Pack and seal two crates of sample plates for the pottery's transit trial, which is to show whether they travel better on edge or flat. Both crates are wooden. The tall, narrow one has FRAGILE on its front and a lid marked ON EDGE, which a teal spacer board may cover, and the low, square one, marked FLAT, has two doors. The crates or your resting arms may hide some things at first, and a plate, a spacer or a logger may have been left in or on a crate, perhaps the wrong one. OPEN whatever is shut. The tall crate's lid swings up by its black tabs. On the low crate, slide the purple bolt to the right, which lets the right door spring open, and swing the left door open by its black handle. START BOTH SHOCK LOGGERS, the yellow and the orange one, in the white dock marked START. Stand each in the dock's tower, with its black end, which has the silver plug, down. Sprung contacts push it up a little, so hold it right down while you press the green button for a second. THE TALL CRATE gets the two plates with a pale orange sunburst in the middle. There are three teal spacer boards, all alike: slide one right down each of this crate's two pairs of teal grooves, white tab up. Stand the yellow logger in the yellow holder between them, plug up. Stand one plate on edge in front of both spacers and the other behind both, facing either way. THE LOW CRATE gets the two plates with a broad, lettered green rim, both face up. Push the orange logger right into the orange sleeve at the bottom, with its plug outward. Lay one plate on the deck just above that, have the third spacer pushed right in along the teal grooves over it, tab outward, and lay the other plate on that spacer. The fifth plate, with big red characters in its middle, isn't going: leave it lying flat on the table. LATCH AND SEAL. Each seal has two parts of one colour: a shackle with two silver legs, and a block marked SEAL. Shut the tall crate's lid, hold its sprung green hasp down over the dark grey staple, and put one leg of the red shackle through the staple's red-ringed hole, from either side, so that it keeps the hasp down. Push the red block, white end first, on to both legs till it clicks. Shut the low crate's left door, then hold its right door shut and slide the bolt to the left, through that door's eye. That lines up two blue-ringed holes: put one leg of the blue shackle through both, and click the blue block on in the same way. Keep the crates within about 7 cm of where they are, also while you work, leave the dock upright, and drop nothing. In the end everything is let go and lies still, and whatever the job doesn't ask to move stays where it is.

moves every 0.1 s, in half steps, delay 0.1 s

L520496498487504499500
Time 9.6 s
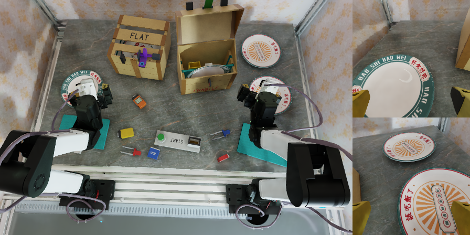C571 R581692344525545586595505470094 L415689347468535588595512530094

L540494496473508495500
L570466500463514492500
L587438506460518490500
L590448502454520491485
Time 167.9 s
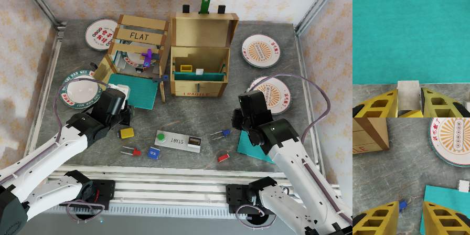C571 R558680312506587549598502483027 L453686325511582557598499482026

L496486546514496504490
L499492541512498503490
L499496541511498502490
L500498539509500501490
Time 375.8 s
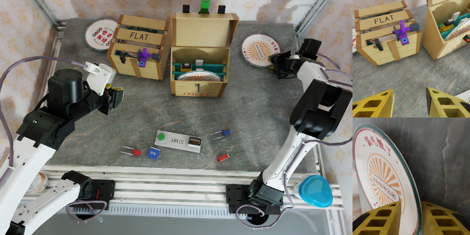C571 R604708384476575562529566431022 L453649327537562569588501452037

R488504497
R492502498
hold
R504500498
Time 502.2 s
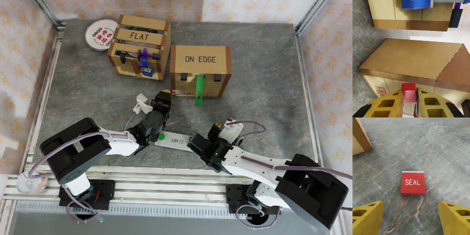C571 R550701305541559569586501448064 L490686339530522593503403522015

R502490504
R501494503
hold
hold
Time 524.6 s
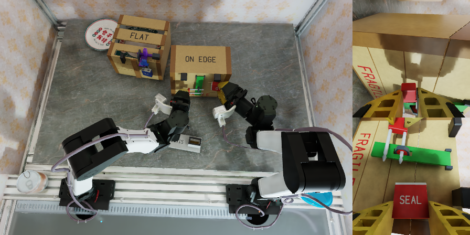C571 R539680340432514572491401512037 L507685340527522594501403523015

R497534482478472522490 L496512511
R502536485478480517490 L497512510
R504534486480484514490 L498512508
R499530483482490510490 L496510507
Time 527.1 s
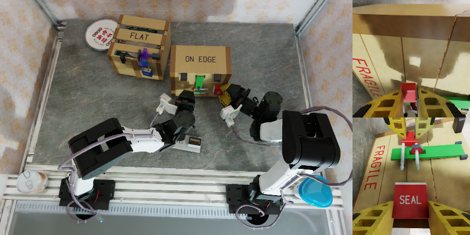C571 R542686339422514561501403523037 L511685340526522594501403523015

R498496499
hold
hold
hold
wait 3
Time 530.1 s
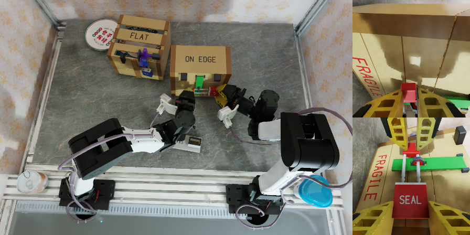C571 R538686338419515556498403524037 L511685340526522594501403523015

hold
R501500503
R502502504
R502502504
R501504503
R502504501
R502504501
R502504501
R502504501
R502504501
R502504501
R502504501
R500504500
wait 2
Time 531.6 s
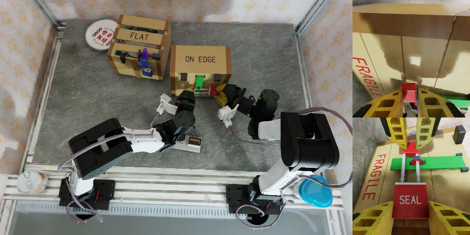C571 R538686338419515556498403523037 L511685340526522594501403522015

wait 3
R496500500500498500490
R489500498
R489500498
R483498497499496502490
R482498499499496502490
R484498500
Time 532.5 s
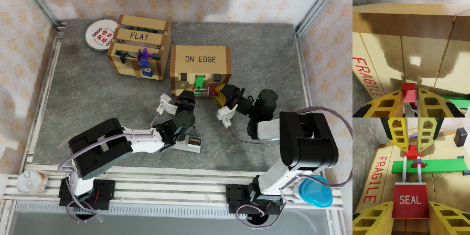C571 R536686338418515555498403524037 L511685340526522594500403522015

R487498499
R490500497
R493500496
R493500496
R493500496
R493500496
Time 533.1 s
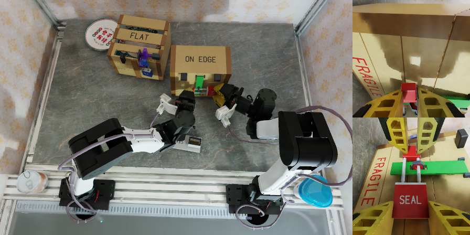C571 R535686339418515555498403523037 L511685340526522594500403522015

R495500497
R498500496
hold
hold
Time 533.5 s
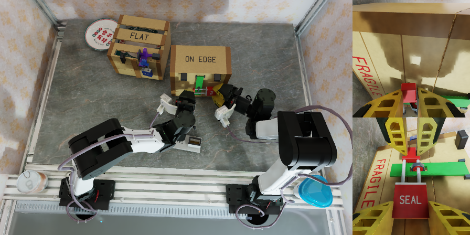C571 R535686338417515554498403524037 L511685340527522594501403522015

R495500497500502500490 L504502500
R489498496501506498490 L510502499
R483498497501512498490 L513502501
R483500497501514498490 L520502502
R489496496501512498490 L521498501
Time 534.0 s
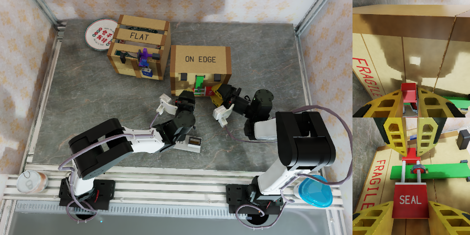C571 R533686339419515556499403525037 L511686340526522594501403522015

R493494496501508498490 L521496501
R499496495 L518498501
R499494495 L518498501
R499494495 L518498501
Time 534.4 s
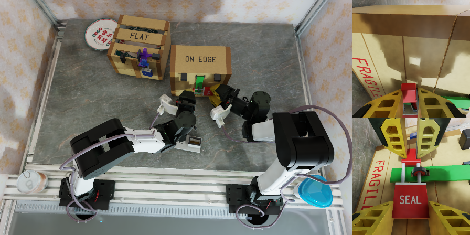C571 R532686339420515559499403524037 L511686340524521595501402522015

R499496495 L518498501
R499496495 L516498500
R497496493 L516498500
R497496493 L516498500
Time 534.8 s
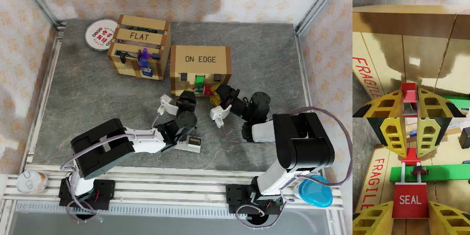C571 R532686339422516561499403524037 L511685340524521595500402522015

R496498495 L515498502
R496498495 L513500501
R494498494 L513500501
R493498496 L513500501
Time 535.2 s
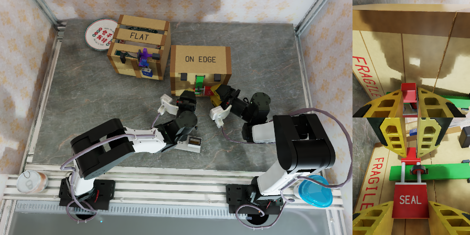C571 R533686339423516562499403524037 L512685340524521595500402522015

R508500495503500499490 L492484505502500497490
R523500493504504498490 L473468510504496493490
R520500493504504498514 L476470509504496493490
R519500495504502498514 L478470505504498493490
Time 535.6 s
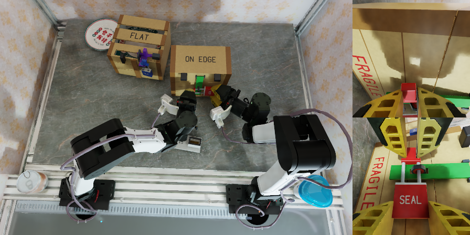C571 R533686338423516562499403524037 L512685340525522594500403522015

R514500497504500498513 L479470508504496493490
R517500503504504498500 L479470508504496493490
R519502507505506496500 L480470507504496493490
R518504509505506496500 L480470507504496493490
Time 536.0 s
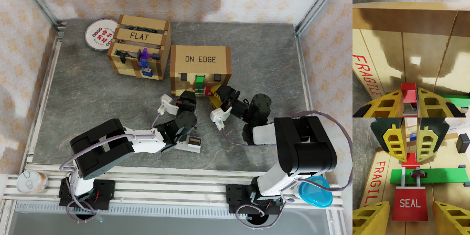C571 R532685336422516560498403524050 L512685340526522594500403522015

R526498488504500498500 L480472507504496493490
R532494463503494499500 L487472506504496493490
R539488442497494501500 L491472507504496493490
R541486431495496501500 L496474507504496493490
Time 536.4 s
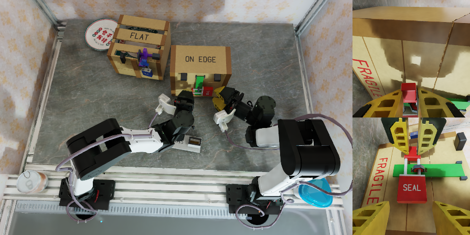C571 R536685334422516561498403522050 L510685340526522594500403523015

R533482438497498501500 L496474507504496493518
R521482445497498501500 L497474505505494491518
R509494466 L497478486504496493515
R504504481493498500500 L502504466
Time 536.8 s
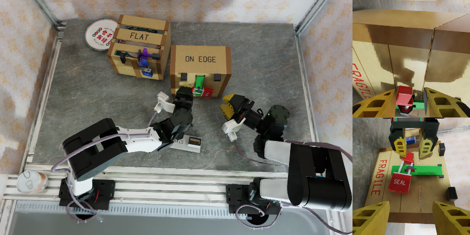C571 R542678324422513561498402518050 L509682341525520595498402521032

R501516494490500501500 L503504455499500502500
R502518497490500501500 L506508452
R503514499493500500500 L510520460496504507500
R502512504493502500500 L508546463492506514500
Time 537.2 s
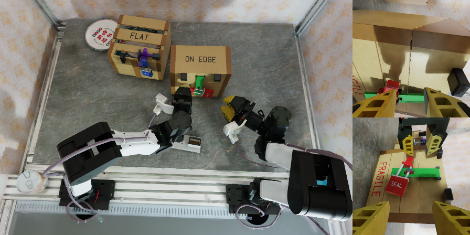C571 R542679323421514560497402520050 L508675337523514596491402517032

R502510508495502501500 L509562466490508517500
R503508514495504501500 L511566462489508519500
R504506516495504501500 L515562460490510517500
R502504520496504502500 L518562459490510517500
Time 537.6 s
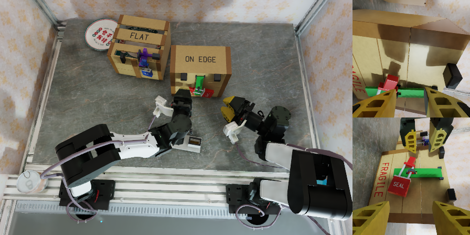C571 R542680323421515560498402521050 L508676336523515596492402517032

R503502523496506502500 L514562462489510519500
R503500523497506501500 L512560468490508517500
R504494524 L509558473490508517500
R505492522 L510558476490508517500
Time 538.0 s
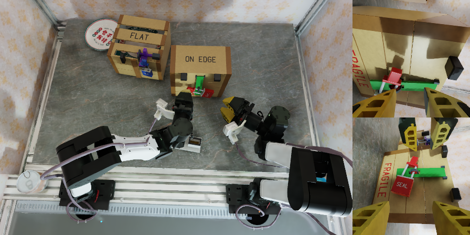C571 R542681323421516560498403524050 L508676333523515596492402517032

R505492522500506500500 L510556476490508517500
R504492524 L510556476489508519500
R504492524 L510558476489508519500
R505496519 L508554479490508517500
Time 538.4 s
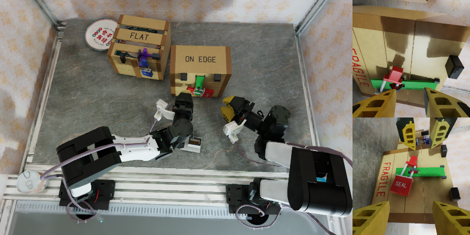C571 R542680324422516560498403523050 L509677332524515596492402518032

R503502511 L503550488491506515500
R501506505 L500540496492504514500
L504532498494504510500
L505524499496502507500
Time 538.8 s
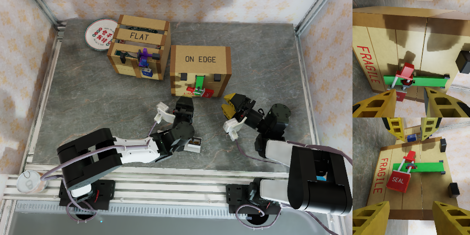C571 R543680326423516562499403524050 L509681330525520595498402521032

L504516500
L504506500
L504496500
L503492502
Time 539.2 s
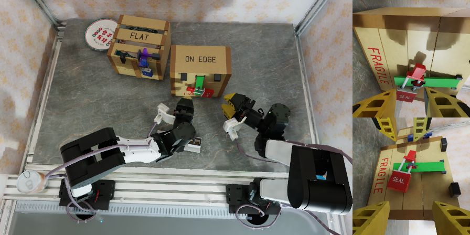C571 R543680326423516562499403524050 L509684330525522594501403523032

L503492502
L503492502
L503492502
L503492502
L503492502
L503492502
L503492502
L502494501
L502496501
hold
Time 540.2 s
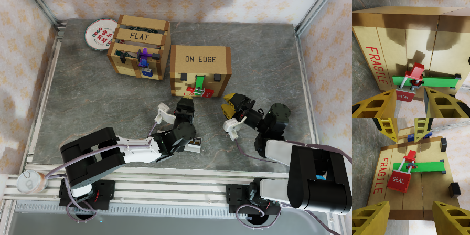C571 R543680326423516562499403524050 L509683330525522594500403523032

hold
hold
hold
hold
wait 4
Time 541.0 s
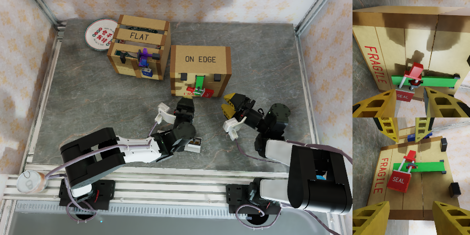C571 R543680326423516562499403524050 L510683330525522594500403522032

hold
hold
hold
hold
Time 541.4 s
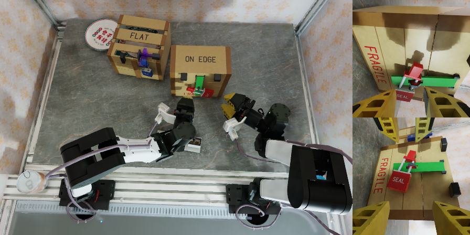C571 R543680326423516562499403524050 L510683330525522594500403522032

done
